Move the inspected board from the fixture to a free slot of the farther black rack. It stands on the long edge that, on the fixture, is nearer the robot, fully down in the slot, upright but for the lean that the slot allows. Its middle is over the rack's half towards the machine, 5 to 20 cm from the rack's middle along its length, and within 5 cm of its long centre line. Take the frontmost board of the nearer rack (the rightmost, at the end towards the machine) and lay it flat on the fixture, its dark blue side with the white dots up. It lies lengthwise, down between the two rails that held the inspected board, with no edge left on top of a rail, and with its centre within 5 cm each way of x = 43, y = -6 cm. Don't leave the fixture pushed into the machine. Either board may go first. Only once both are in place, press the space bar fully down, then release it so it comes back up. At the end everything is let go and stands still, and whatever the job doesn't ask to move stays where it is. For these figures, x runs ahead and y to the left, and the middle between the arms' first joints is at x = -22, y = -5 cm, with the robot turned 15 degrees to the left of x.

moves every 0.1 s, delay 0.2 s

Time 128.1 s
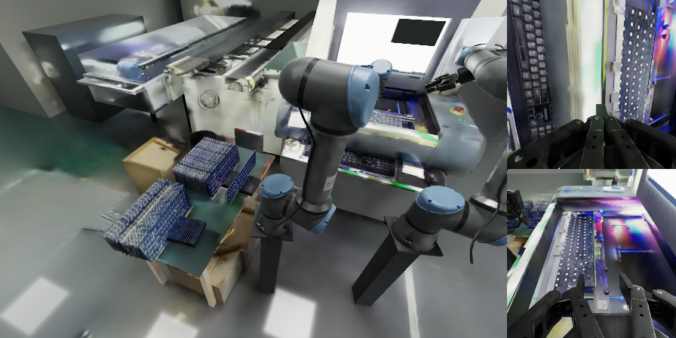C542 R719616531424559529535500594050 L633637492524585548530447579000

L491504484
L497502497
hold
hold
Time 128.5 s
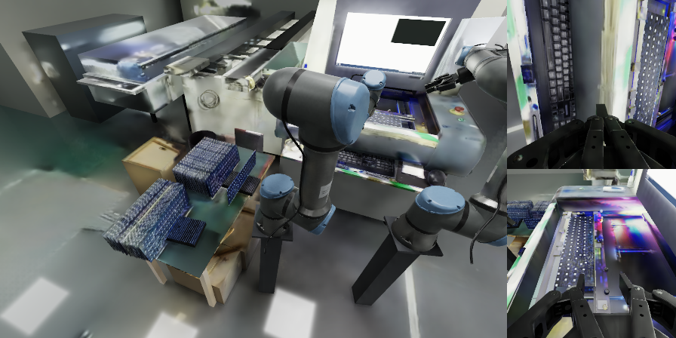C542 R719616531424559529535500594050 L629638483527583548529445578000

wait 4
L497512504
L487540512499500503500
L472575518498499505500
L458598518497499507500
L451601510496499506500
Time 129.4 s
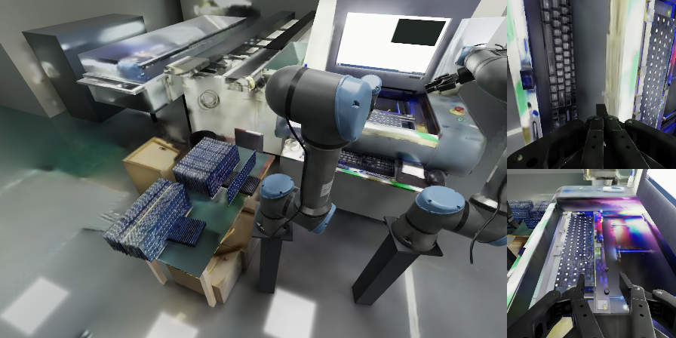C542 R719616531424559529535500594050 L624651487524585547531447579000

L453585501496499506500
L467556496497499504500
L484525496
L496506499
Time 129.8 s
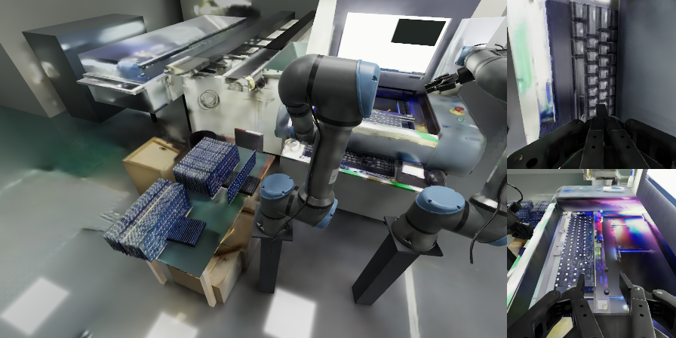C542 R719616531424559529535500594050 L608682489518588544533453582000

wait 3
L500501501
L499502501
L499503501
L499503500
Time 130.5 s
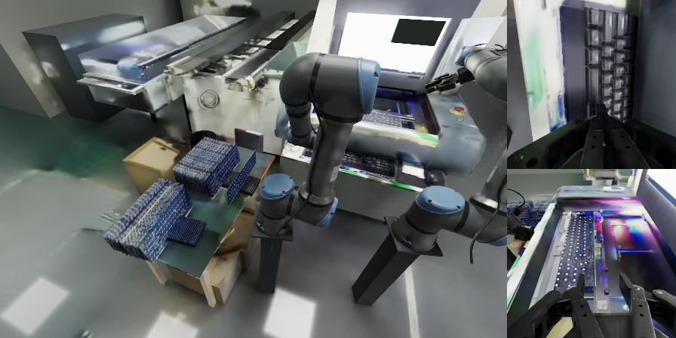C542 R719616531424559529535500594050 L607684488517588544533453582000

L500503500
L499503500
L499504500
L499503500
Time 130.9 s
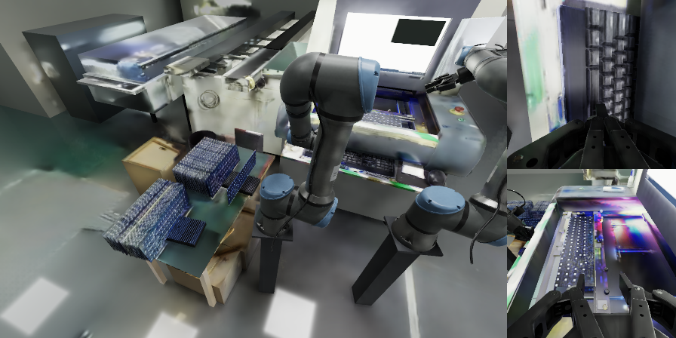C542 R719616531424559529535500594050 L607685489517588544533453582000

L500503500
L500502500
L500503500
L500503500
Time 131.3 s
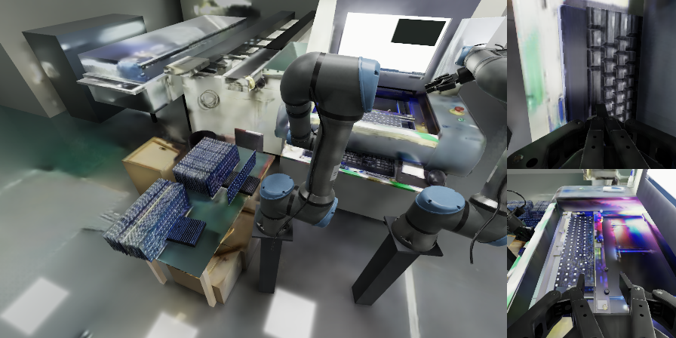C542 R719616531424559529535500594050 L607686489517588544533453582000

L500504500
L500504500
L500503499
L500502499
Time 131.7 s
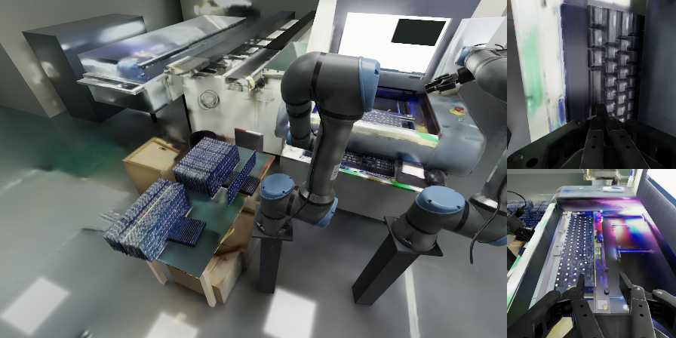C542 R719616531424559529535500594050 L607687489517588544533453582000

L499502498
L499502499
L499502499
L500502499
L499502499
L499502499
L499502499
L500502499
L500502499
L499502499
L499502499
L499497499
L500491499
L500487499
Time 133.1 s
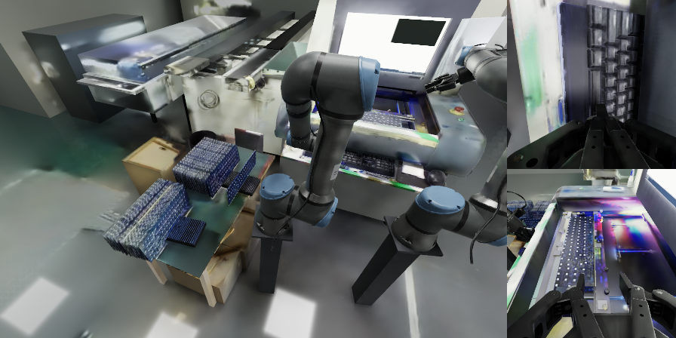C542 R719616531424559529535500594050 L607687489517588544533453582000

L501485501
L500485499500500500514
L500484499
L499485497500500500514
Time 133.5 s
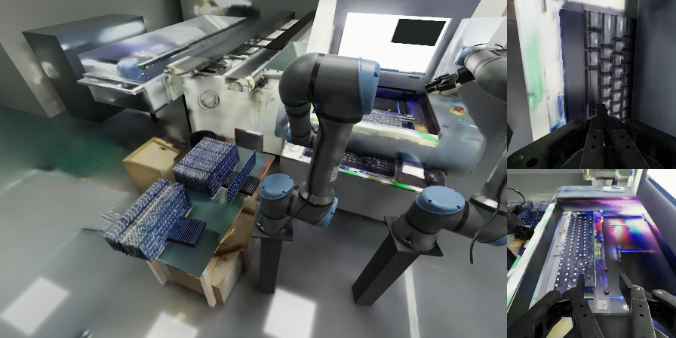C542 R719616531424559529535500594050 L607682488517588543533453582000

L499486497
L499486496500500499511
L499485496500500499510
L499485496500500500520
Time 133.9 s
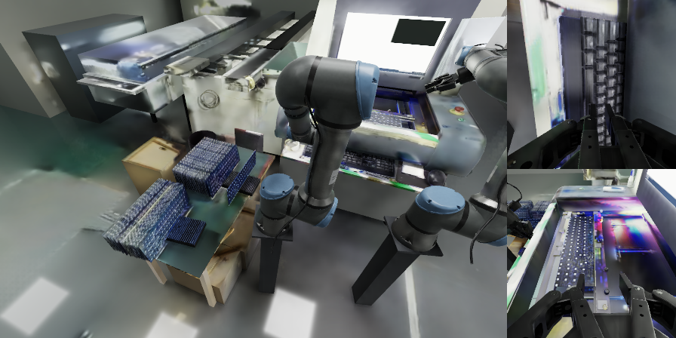C542 R719616531424559529535500594050 L606677487517589543533454582015

L498486496501500500510
L499491498501500500510
L500496499
hold
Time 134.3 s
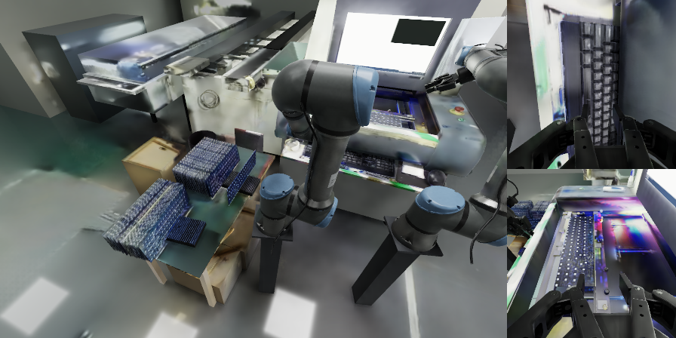C542 R719616531424559529535500594050 L606672486518588544533453582035

hold
hold
hold
hold
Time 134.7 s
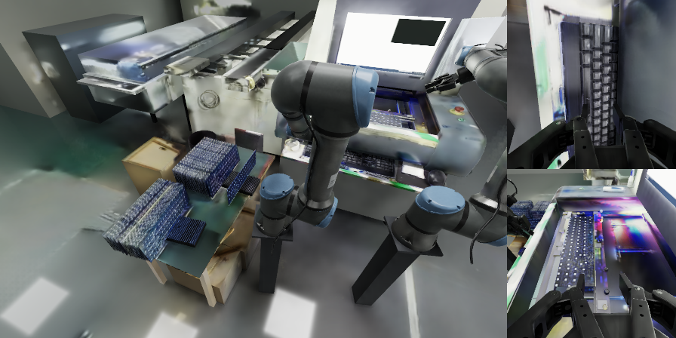C542 R719616531424559529535500594050 L606672486518588544533453582035

hold
hold
hold
hold
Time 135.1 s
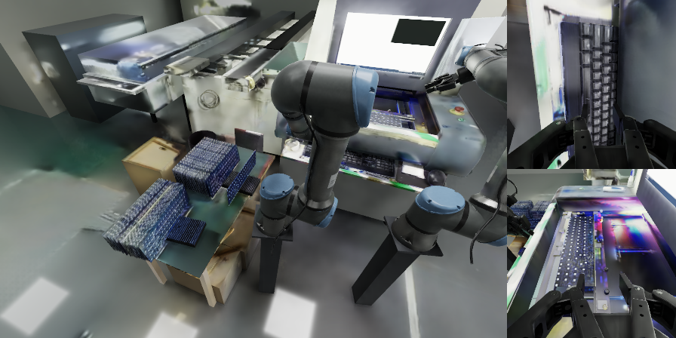C542 R719616531424559529535500594050 L606672486518588544533453582035

hold
hold
hold
hold
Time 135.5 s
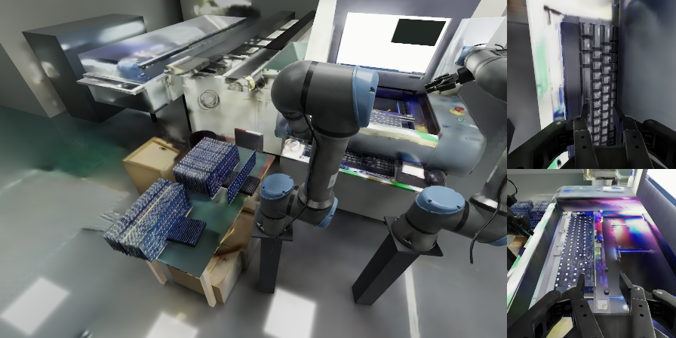C542 R719616531424559529535500594050 L606672486518588544533453582035

done
